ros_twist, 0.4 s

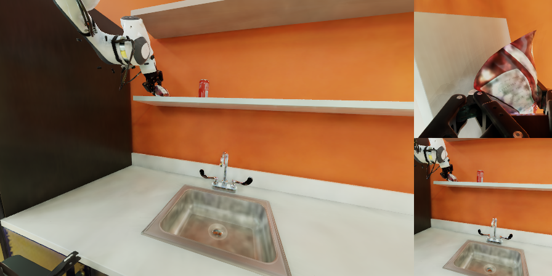R 736 189 554, 75 21 -63, 66 -23 71, 57. Camera 18 -328 420, 95 26 -16, 27 -96 5

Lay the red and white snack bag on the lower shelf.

twist: {linear: {x: -0.003, y: 0.000, z: -0.007}, angular: {x: -0.01, y: 0.01, z: 0.02}}
gripper: {position: 0.057}
